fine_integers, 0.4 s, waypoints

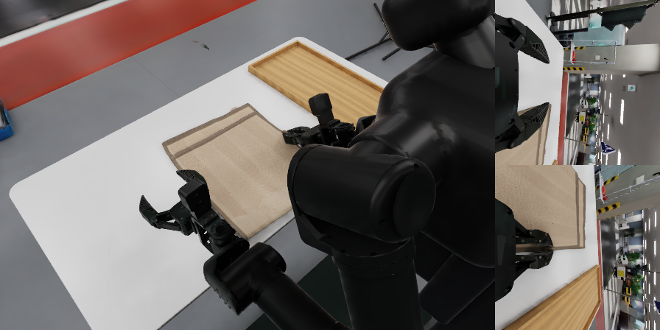R 447 -174 20, 84 -7 -53, -8 -100 0, 9. L 464 264 136, 99 2 -12, 3 -100 6, 95. Camera -110 484 853, 49 -44 -75, -66 -75 0
44683,-17398,1955,27158,-1170,14973,933,46352,26353,13637,23260,942,20714,9480

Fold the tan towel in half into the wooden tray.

45075,-18579,3812,27233,-1105,14793,0,46352,26353,13637,23260,942,20714,9480
